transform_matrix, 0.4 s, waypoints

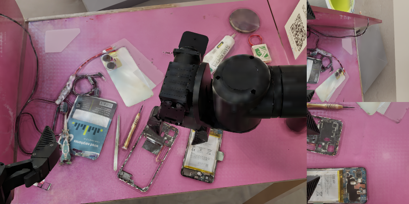R 401 -43 54, 0 1 -100, -40 -92 -1, 71. L 377 232 259, 80 -13 -58, -17 -99 -1, 108. Camera 154 41 773, 42 -5 -91, -13 -99 0
right matrix: 0.916 -0.402 0.001 0.401 -0.402 -0.916 0.009 -0.043 -0.003 -0.009 -1.000 0.054; gripper: 0.071
left matrix: 0.573 -0.166 0.803 0.377 -0.106 -0.986 -0.129 0.232 0.813 -0.011 -0.582 0.259; gripper: 0.108

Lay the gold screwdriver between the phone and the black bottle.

right matrix: 0.903 -0.430 -0.002 0.408 -0.430 -0.903 0.003 0.004 -0.004 -0.002 -1.000 0.070; gripper: 0.057
